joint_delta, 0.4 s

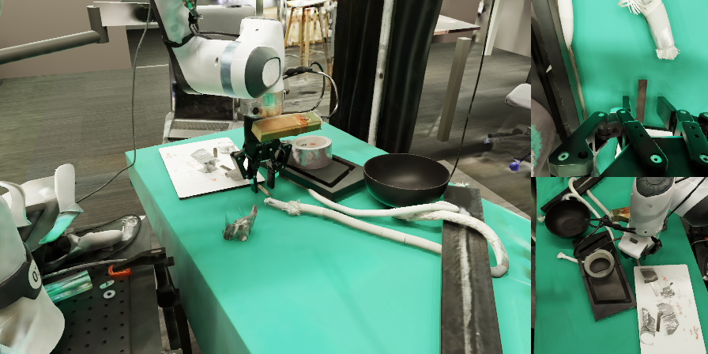R joints 4 26 29 -128 -26 145 -54, 445 287 10, 0 -7 -100, -96 -27 2, 34. Camera 260 -487 493, 21 84 -50, 97 -24 0

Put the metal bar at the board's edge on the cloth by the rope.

R515500486497497517504501
